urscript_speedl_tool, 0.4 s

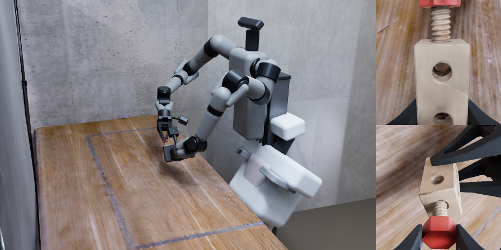R -104 709 1761, 3 74 -67, 9 -67 -74, 23. L -83 766 1702, -37 53 76, 91 7 40, 30. Camera 824, 0 34 94, 100 0 0

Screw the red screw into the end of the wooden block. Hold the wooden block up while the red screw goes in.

speedl(in_tool([-0.002, 0.003, 0.000, 0.00, 0.00, 0.00]), a=5) # right
rq_move(255) # right
speedl(in_tool([-0.004, 0.000, -0.001, 0.00, -0.01, 0.00]), a=5) # left
rq_move(255) # left
